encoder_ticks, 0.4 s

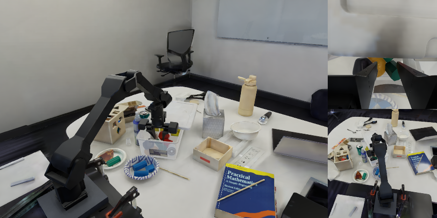R joints 16 149 107 -41 -2 -14, 477 149 75, 11 8 -99, 51 -86 -1, 37. Camera -104 -474 646, 63 64 -44, 70 -72 -3
2235,3742,3267,1584,2020,1891,37

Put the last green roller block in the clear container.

2227,3622,3152,1578,2019,1883,37
